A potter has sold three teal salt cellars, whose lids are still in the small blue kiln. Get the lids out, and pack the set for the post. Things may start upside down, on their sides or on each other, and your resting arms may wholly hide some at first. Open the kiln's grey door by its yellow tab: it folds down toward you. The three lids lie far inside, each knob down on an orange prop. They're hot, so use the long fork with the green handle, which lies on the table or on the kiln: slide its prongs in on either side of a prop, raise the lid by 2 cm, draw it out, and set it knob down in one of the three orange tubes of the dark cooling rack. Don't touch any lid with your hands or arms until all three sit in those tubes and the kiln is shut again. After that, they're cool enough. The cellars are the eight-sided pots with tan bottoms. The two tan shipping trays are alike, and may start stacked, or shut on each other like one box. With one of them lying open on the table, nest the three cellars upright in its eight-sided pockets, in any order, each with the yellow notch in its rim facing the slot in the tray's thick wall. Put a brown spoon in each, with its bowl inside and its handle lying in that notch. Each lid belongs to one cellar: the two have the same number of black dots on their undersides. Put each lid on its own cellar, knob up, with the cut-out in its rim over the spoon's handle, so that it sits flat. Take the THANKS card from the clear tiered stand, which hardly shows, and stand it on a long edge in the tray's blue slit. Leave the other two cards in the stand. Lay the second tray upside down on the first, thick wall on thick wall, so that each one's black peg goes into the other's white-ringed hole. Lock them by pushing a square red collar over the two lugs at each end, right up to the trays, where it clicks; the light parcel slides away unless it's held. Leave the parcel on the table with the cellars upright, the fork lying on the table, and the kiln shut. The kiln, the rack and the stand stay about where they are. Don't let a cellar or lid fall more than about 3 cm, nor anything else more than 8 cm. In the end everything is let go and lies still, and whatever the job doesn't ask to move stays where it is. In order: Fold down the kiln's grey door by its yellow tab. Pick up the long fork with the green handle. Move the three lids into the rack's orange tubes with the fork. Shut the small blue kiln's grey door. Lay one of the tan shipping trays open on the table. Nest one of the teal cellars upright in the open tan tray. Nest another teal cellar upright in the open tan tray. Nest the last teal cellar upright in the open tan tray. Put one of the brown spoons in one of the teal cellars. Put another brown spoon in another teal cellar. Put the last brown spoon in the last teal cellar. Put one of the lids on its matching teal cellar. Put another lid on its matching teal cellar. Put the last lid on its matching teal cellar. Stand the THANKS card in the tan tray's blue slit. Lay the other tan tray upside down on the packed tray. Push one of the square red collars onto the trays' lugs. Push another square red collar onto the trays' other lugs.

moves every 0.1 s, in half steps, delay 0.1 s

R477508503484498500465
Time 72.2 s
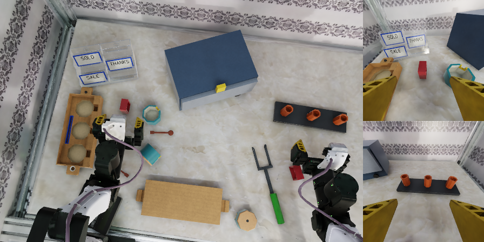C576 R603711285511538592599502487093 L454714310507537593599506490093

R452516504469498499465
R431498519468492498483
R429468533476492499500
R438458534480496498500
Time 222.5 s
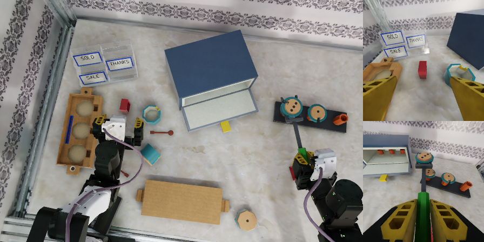C576 R588700276491550586599498512020 L454714310507537593599506490093

R576504499507514499490
R558500503507510499490
R556496507510508500490
R561496510512508499490
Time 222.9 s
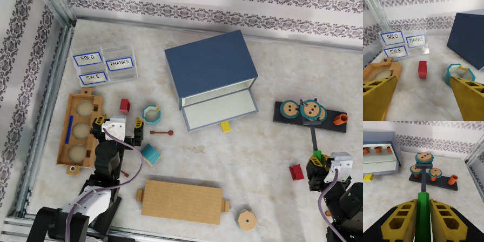C576 R599702274499550587600498502020 L454714310507537593599506490093

R580504508510514497490
R560508508507510499490
R557510508506510498490
R561508506507510499490
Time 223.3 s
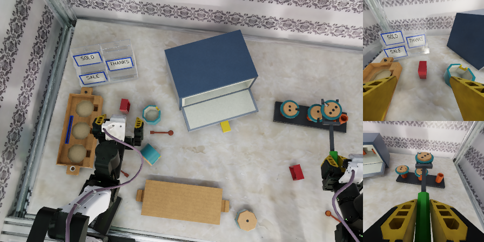C576 R611703274508548587600497492020 L454714310507537593599506490093

R571512505506512498490
R551508506504508499490
R536510507503504500490
R530510509503502500490
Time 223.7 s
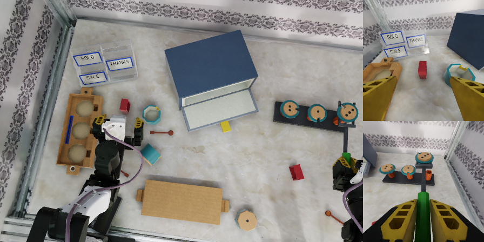C576 R620706272516549586599497484020 L454714310507537593599506490093

R536514507501504502490
R529510508
R516508510501500502490
R508506514
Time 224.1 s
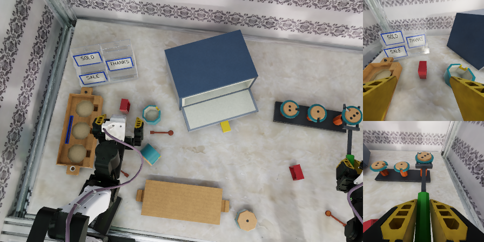C576 R625709271518551584598498480020 L454714310507537593599506490093

R504510515501498502490
R506512513500498503490
R504508512
R504510512500498503490
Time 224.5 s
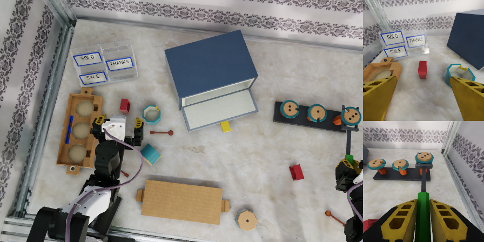C576 R625711271517553583598499480020 L454714310507537593599506490093

R504512512
R506512513500498503490
R506506513
R506500513
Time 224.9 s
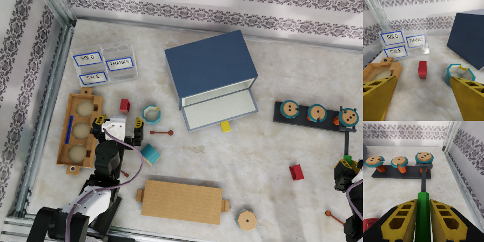C576 R625714271517555582598500480020 L454714310507537593599506490093

R506496513
R506496513
R506496513
R504494512
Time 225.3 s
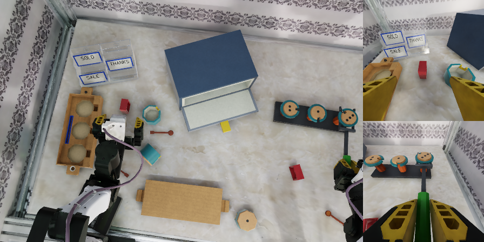C576 R625715271516556581598500480020 L454714310507537593599506490093

R504488512
R506486511
R505488509
R502494503
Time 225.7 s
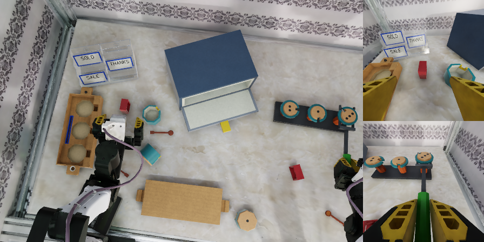C576 R625713273516554583598500481020 L454714310507537593599506490093

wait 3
R499506498
R498510497497502502490
R499512496
R499514496495502504490
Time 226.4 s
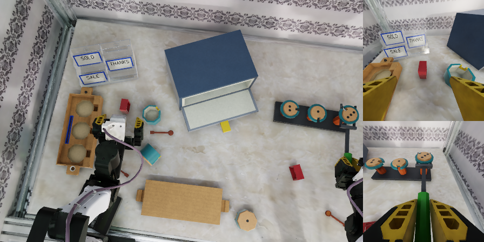C576 R625713273516554583598500481020 L454714310507537593599506490093

R499518496495502504490
R499520496494502505490
R500520497494502505490
R500518497495502504490
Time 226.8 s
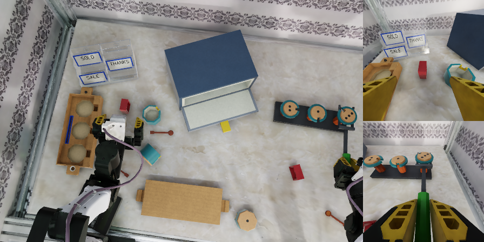C576 R625715273515556582598501481020 L454714310507537593599506490093

R502518499495502504490
R502518499495502504490
R502514499
R502508499
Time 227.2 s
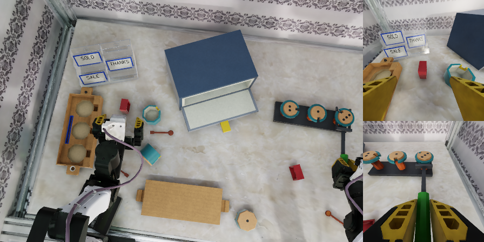C576 R625718273514558580598502481020 L454714310507537593599506490093

R502506499
R502506499
R500506497
R500506497
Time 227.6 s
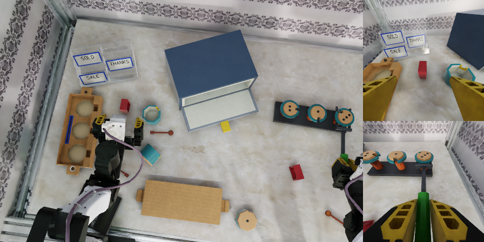C576 R625718273514558580598502481020 L454714310507537593599506490093

R500504497
R500504497
R500504497
R500504497
R500504497
R500504497
R500504497
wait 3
R495506484497498502490
R490510467
R482512448496496501490
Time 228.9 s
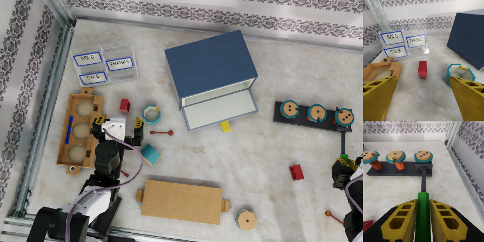C576 R626718272514558580598503481020 L454714310507537593599506490093

R474514431496496501490
R472512423494494499490
R471512421494494499490
R477508426496496498490
